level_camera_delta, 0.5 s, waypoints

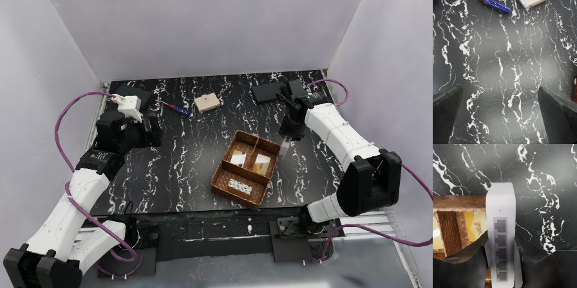R 255 712 463, 19 90 39, 92 -3 -39, 23. L -230 649 440, 21 48 85, 97 -18 -15, 87. Camera 868, -1 86 52, 100 1 0

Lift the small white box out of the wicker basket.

R602506559501479503489 L570521468495549522495
